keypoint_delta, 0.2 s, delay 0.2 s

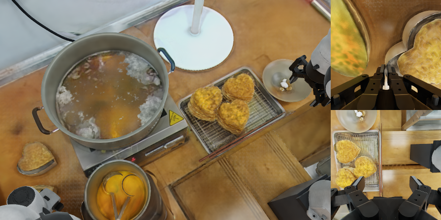R 404 757 384, 3 100 -3, 50 -4 -87, 81. L -436 1120 15, -15 96 -23, 84 0 -54, 5. Camera 1182, 0 92 40, 100 0 0

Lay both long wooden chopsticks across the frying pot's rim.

R476553490517499470481503534 L501485503514499493490500509
